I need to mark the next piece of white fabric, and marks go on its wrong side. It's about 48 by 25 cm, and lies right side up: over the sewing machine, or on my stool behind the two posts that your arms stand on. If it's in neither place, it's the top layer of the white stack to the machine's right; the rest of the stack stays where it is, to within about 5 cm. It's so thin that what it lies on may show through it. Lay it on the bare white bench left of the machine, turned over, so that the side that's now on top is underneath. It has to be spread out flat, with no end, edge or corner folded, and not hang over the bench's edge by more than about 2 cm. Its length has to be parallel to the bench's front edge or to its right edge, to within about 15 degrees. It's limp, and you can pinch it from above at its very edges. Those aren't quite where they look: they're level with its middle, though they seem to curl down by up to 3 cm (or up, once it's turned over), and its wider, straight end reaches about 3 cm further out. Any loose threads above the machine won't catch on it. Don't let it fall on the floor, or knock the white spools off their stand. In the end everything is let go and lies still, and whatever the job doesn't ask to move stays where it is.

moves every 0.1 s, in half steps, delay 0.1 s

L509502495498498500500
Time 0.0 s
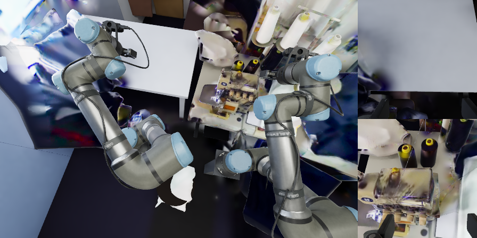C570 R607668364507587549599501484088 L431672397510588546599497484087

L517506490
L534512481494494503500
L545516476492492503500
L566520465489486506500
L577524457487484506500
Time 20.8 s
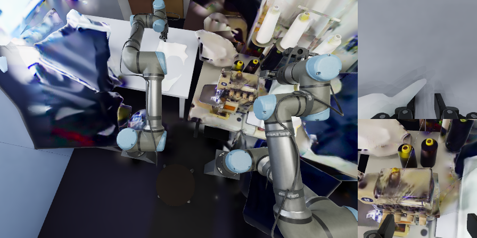C570 R607668364507587549599501484088 L467768521504599510534490593027

L488418486
L477402479
L445392469
L424394464
L401396459
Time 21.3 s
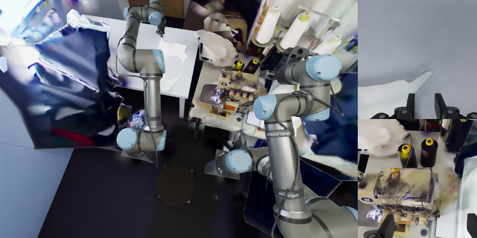C570 R607668364507587549599501484088 L461750517504600509534490594028

L396396460
L389398459
L389398457
L395402458
L399406459
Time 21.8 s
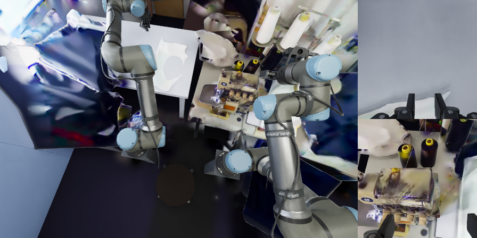C570 R607668364507587549599501484088 L437728507504599509534490594028

L425430470
L445446479
L477472491
L490482497
L502492500
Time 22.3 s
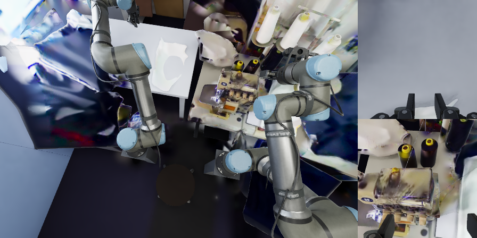C570 R607668364507587549599501484088 L423717502504600509534490594028

L502494500
L502494500
L502494500
L500494500
L500496500
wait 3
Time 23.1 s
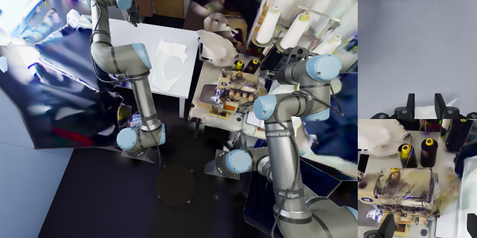C570 R607668364507587549599501484088 L423716502504599510534490593028

hold
hold
hold
hold
hold
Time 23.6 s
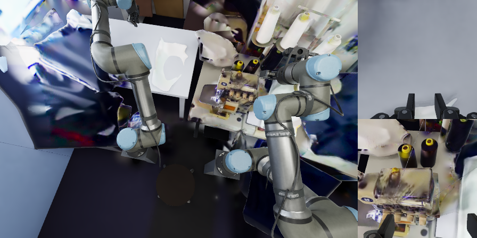C570 R607668364507587549599501484088 L423716502504599510534490593028

hold
hold
hold
hold
hold
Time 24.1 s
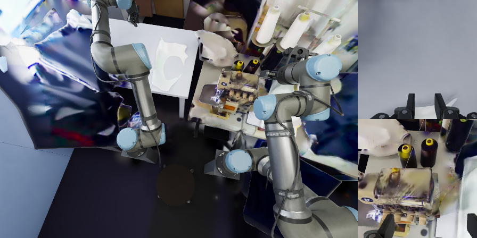C570 R607668364507587549599501484088 L423716502504599510534490593028

done
